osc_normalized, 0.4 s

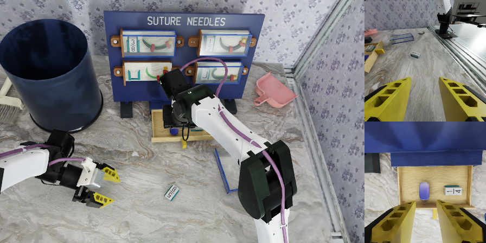R 453 -83 79, 35 3 -94, 6 -100 -1, 36. L 239 96 71, -21 -91 -35, -98 22 1, 48. Camera -1 2 841, 51 -11 -85, -4 -99 11

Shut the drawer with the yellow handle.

[-0.001, 0.000, -0.008, 0.001, 0.002, -0.002, 0.23, 0.000, 0.000, 0.000, 0.000, 0.000, 0.000, -0.01]
